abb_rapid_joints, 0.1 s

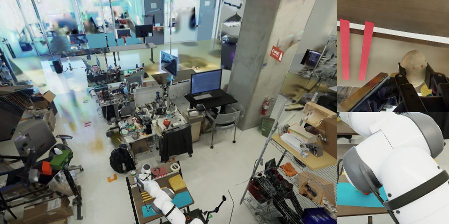R joints 32 65 -29 -63 38 143 -17, 833 208 177, 36 9 -93, -24 97 0, 30. Camera -528 370 2040, 77 -27 -57, -33 -95 0
MoveAbsJ [32.1,65.3,-29.0,-62.8,38.3,143.4,-17.2], vmax, fine, tool0;
g_MoveTo 30.2;

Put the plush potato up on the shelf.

MoveAbsJ [30.3,70.0,-29.6,-56.0,37.6,141.2,-14.3], vmax, fine, tool0;
g_MoveTo 0.1;
